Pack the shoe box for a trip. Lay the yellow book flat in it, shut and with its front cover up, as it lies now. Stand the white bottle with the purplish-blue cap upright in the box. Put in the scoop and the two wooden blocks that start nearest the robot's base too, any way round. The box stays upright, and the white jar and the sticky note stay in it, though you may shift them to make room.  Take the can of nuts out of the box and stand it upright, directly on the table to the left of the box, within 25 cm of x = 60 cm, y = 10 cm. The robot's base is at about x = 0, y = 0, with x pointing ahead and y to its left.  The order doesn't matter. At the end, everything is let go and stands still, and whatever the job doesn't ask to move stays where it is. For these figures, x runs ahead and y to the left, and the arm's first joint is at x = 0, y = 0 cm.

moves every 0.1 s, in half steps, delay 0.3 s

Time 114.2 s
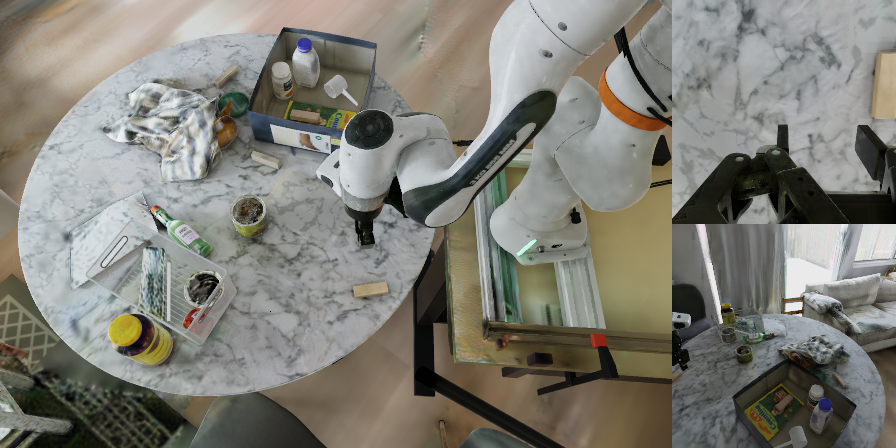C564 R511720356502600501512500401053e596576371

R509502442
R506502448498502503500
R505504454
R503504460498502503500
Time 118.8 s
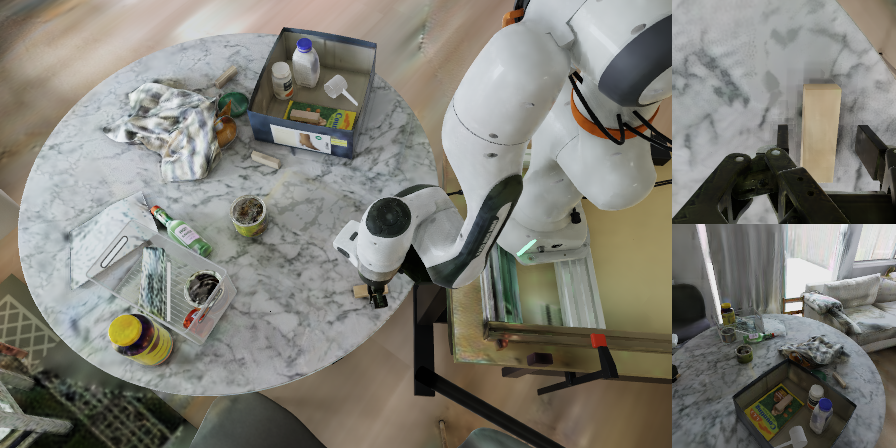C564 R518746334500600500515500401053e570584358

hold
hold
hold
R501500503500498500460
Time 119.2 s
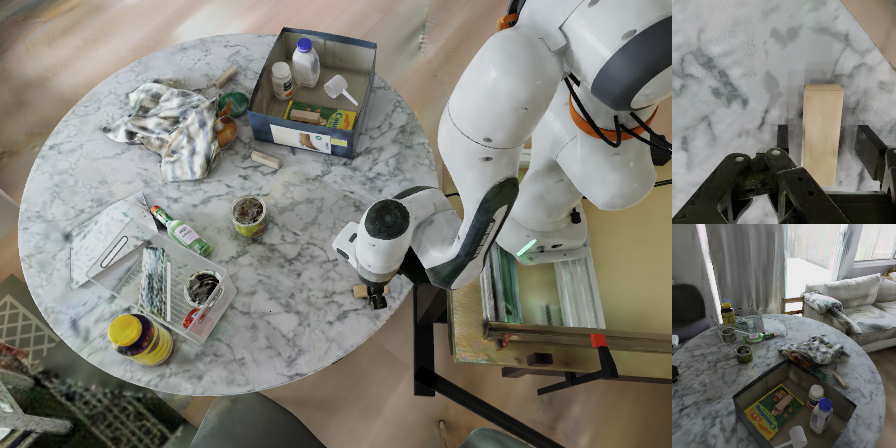C564 R517747334500600500515500401053e569585357

R501500503500500500460
R501500503500500500460
R502500501500500500460
R502500501500500500471
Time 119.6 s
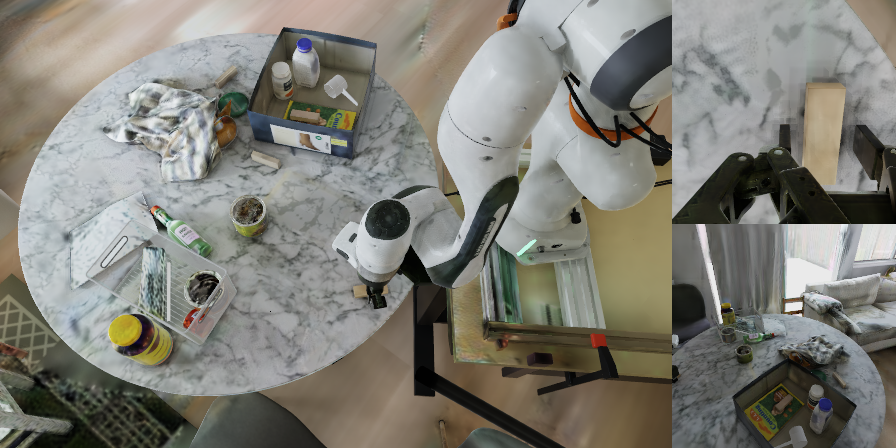C564 R517747334500600500516500401045e569585357

R502500501500500500476
R502500501500500500476
R502500501500500500476
hold
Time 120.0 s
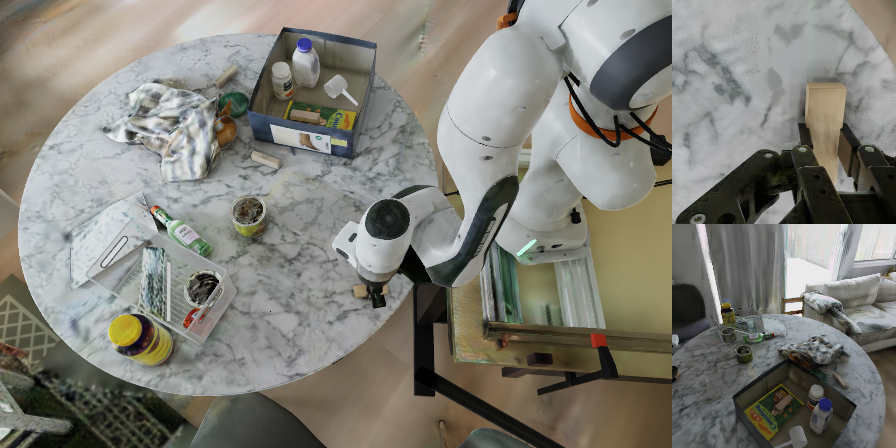C564 R517747334499600500516500401024e570584358

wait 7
R503452499
R503402499
R502356504
R503322507
R509354508
R513364533498498499490
R514374558497500498490
R508400580498502496490
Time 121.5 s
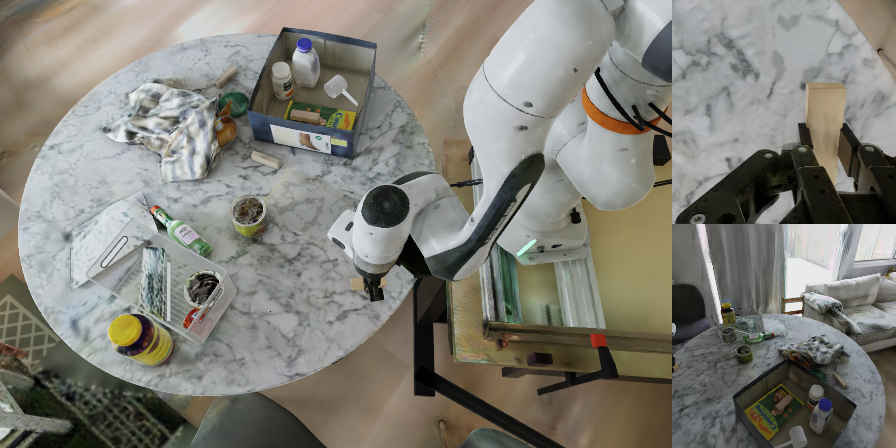C564 R515732334499600501515501401024e583579363

R503422588495506497490
R502444590495506497490
R506464567495504497490
R504476566498502496490
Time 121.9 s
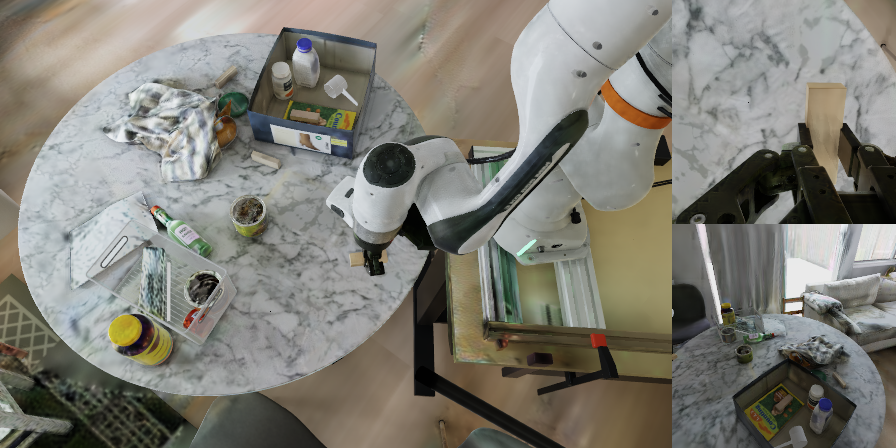C564 R514715343499600502512502401024e600576370

R501484571498502496490
R499486583498502496490
R498488569
R498486573499500497490
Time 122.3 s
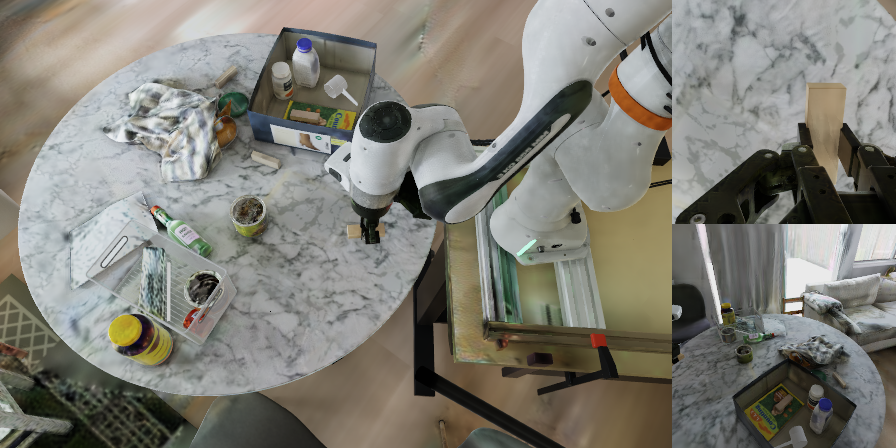C564 R513711355499600501507501400024e607576373

R495486574499500497490
R491486584498502499490
R491486569
R486486573498500499490
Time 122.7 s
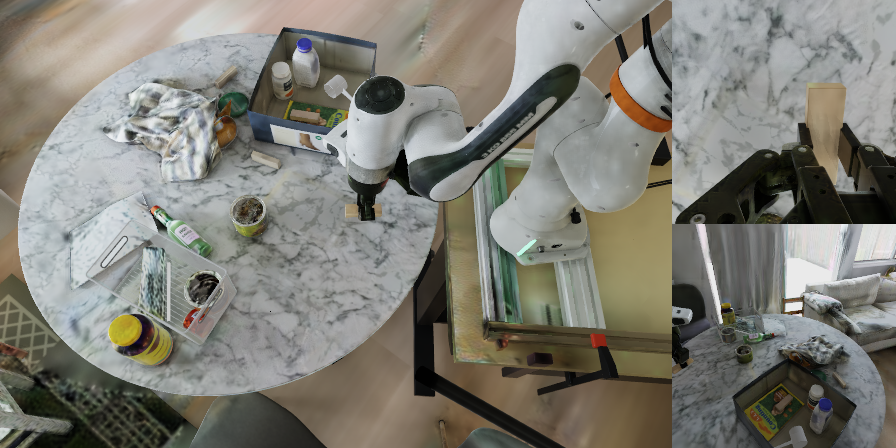C564 R512711367499600501503501400024e607576374

R482486576498500499490
R479486585499502497490
R480490572
R479492576498500496490
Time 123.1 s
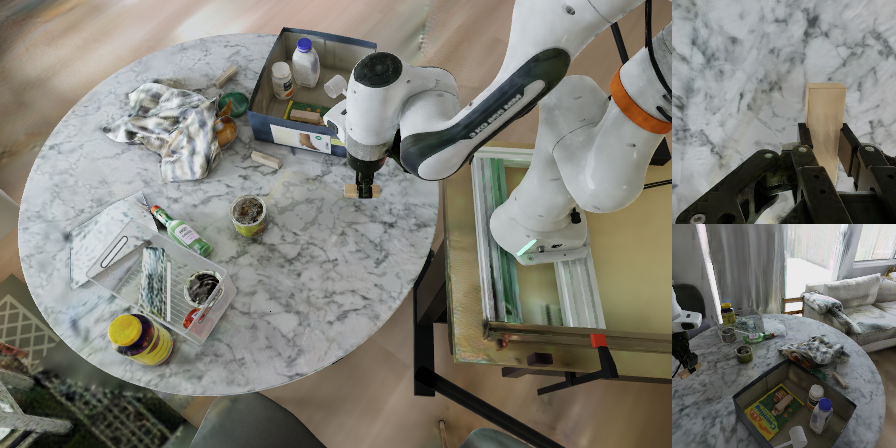C564 R511711379499600501499501400024e607576375

R479494581499502495490
R478494590499502495490
R480494575
R479494576499500495490
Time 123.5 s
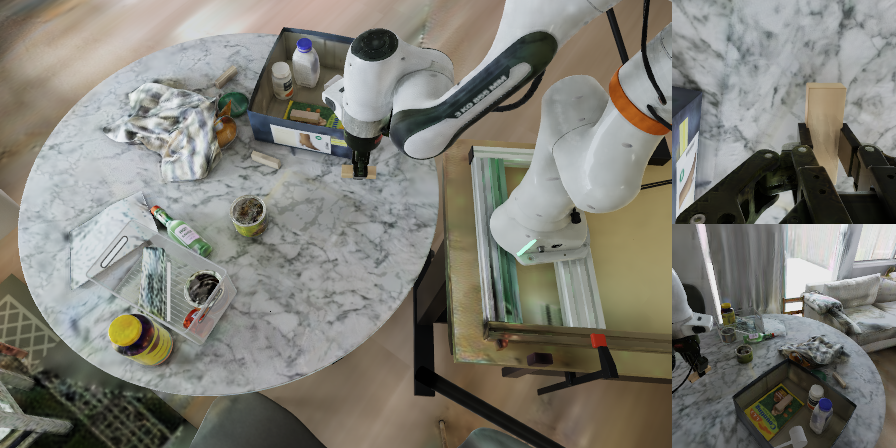C564 R509710391498600501495501400024e606576376

R478494578498502496490
R477494589498502496490
R480494572
R479494574496502495490
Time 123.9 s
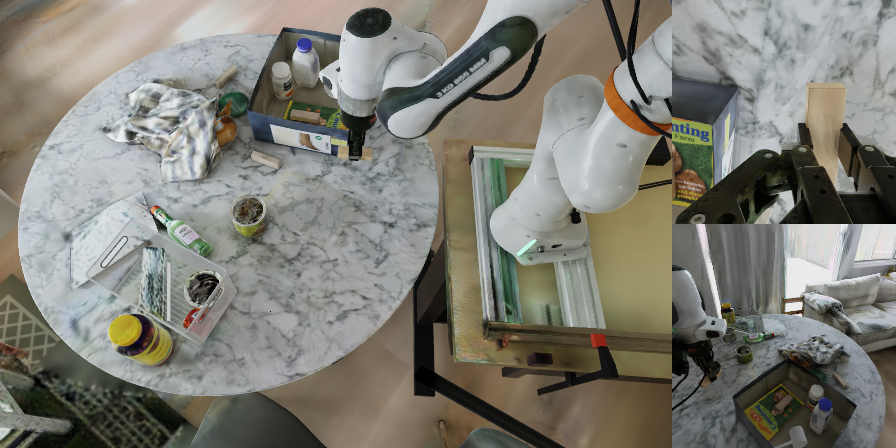C564 R508710403498600501491501400024e602576378

R476494574496502495490
R474494585495504497490
R476494570495502497490
R474496573495502497490
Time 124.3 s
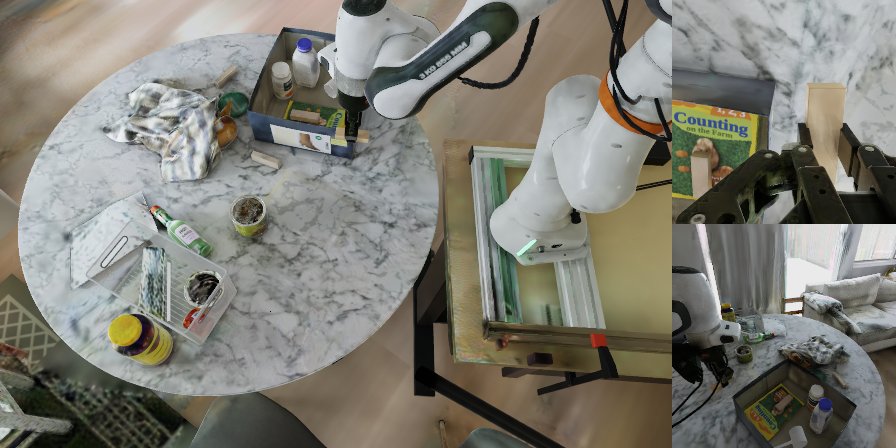C564 R506710416498600502488502401024e597576379

R473496575495502497490
R472496584495504497490
R474496571495502497490
R474504573493502496490
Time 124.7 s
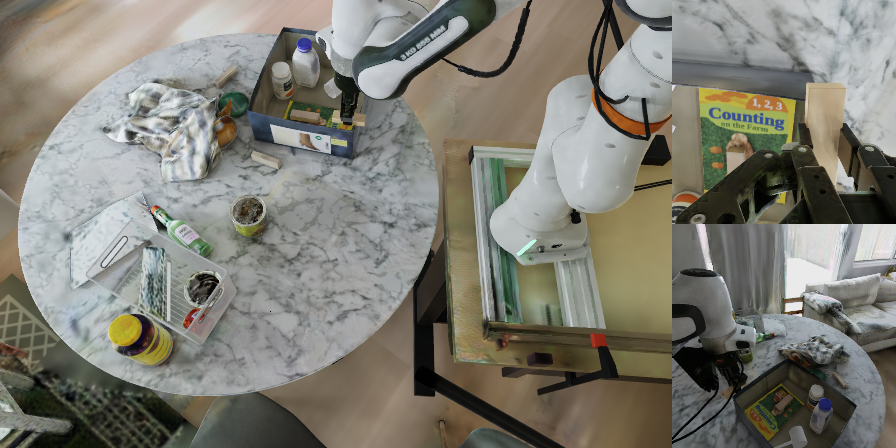C564 R505710428498600502484502401024e592577380

R471512574493504496490
R471520583495504497490
R472518565495502497490
R473540552
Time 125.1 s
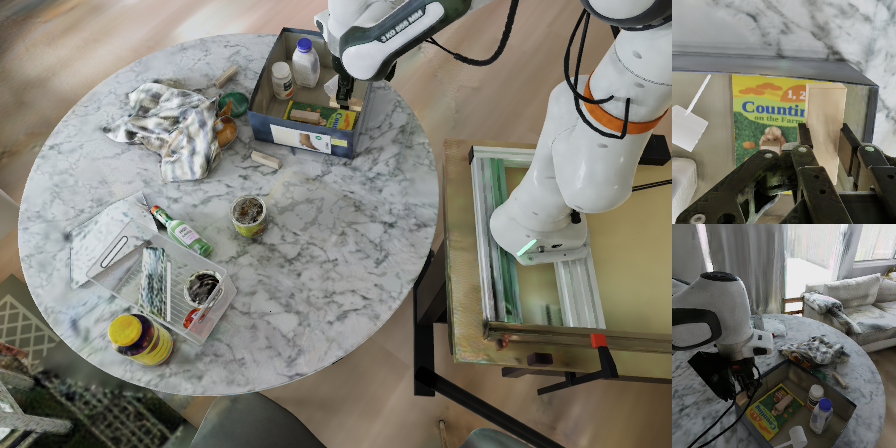C564 R503711439499600502480502402024e585579382

R473558537494498499490
R474564531496496500490
R472578523
R472582516499494502490
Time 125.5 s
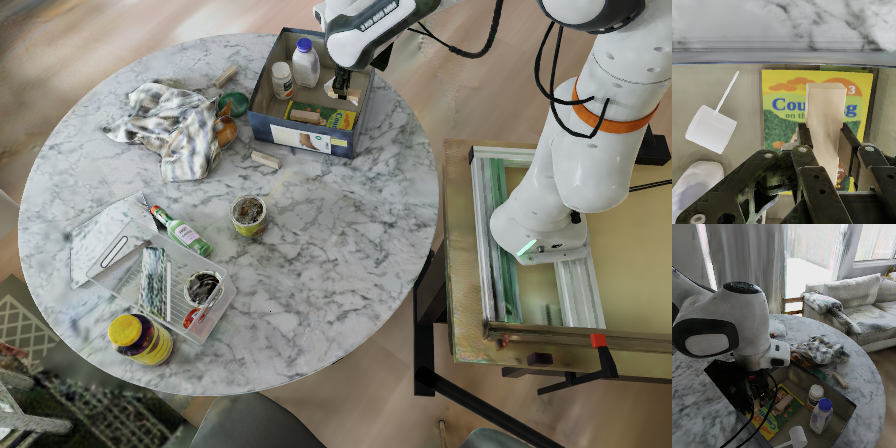C564 R502715449500600502476502403024e576582384

R473580507498494503490
R472558504498494503490
R474546505498496503490
R472536504498496503490
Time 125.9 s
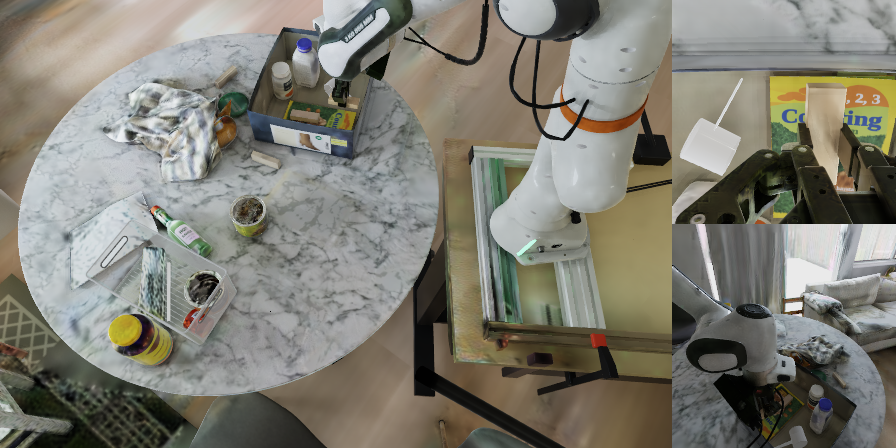C564 R502727452501600501476501403024e566587387

R472532504497496505490
R473530502497494505490
R475526503497494505490
R475522503497496505490
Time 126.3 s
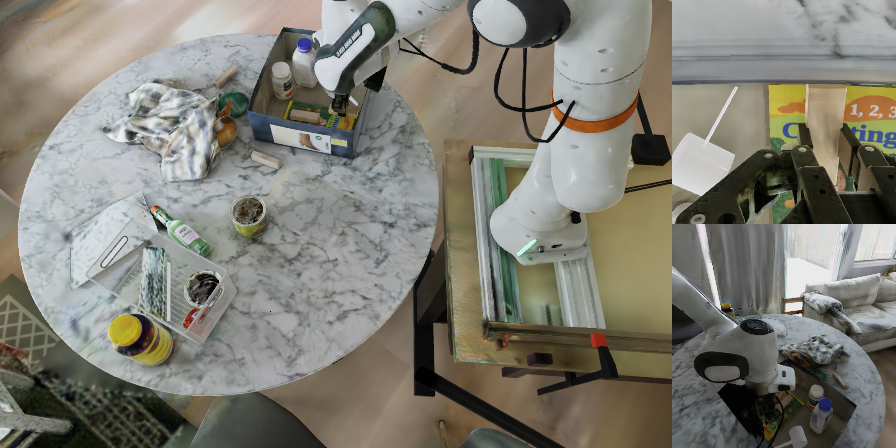C564 R502735453502600501476502403024e560591388

R473518502497496505490
R474518501497496505490
R474516501499496506490
R474514501499496506490
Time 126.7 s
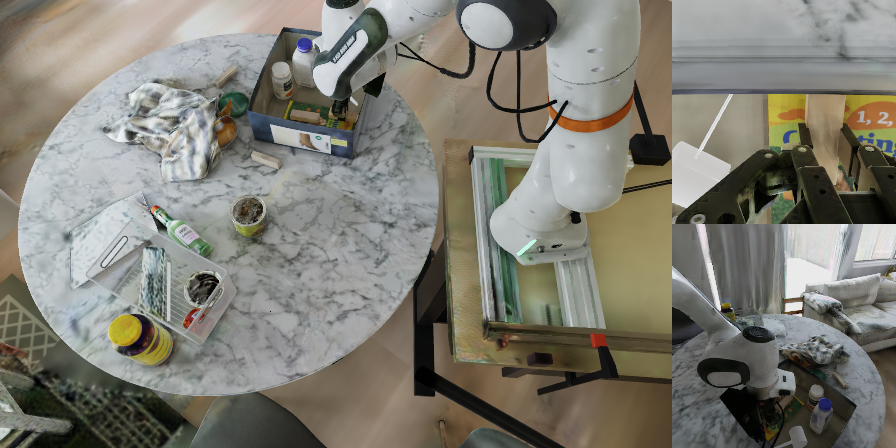C564 R502739453503600501476501403024e557593389

R474508501497496505490
R474502501497496505490
R474498501497496505490
R475498499497494505490
